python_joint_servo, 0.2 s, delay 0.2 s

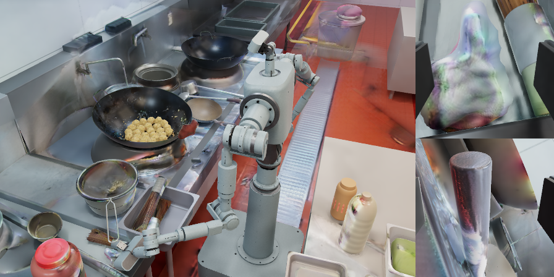R joints 89 -34 -150 -69 -140 73 119, 257 -491 121, 82 56 10, 16 -39 91, 71. L joints -95 -86 42 -97 -49 78 53, 448 645 83, 73 -24 -64, -17 -97 18, 62. Camera -288 1453 1381, 31 -77 -56, -93 -37 0
right.servo_j([1.549, -0.585, -2.623, -1.210, -2.436, 1.281, 2.070])
right.gripper.move(0.071)
left.servo_j([-1.657, -1.496, 0.731, -1.694, -0.856, 1.370, 0.929])
left.gripper.move(0.062)

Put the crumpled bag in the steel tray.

right.servo_j([1.485, -0.593, -2.576, -1.155, -2.473, 1.333, 2.105])
right.gripper.move(0.070)
left.gripper.move(0.060)
